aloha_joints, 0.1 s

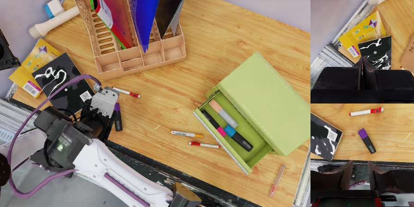R joints 81 136 131 -75 26 79, 125 175 112, 45 9 -89, 1 -100 -10, 43. L joints 45 72 60 -52 0 0, 191 492 153, 31 30 -90, 70 -71 0, 0. Camera 155 1 749, 15 6 -99, 40 -92 0
[0.778, 1.263, 1.054, -0.914, 0.001, -0.002, 0.00, 1.407, 2.369, 2.282, -1.306, 0.451, 1.385, 0.47]

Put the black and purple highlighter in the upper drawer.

[0.778, 1.263, 1.054, -0.914, 0.001, -0.002, 0.00, 1.425, 2.493, 2.463, -1.495, 0.467, 1.412, 0.56]
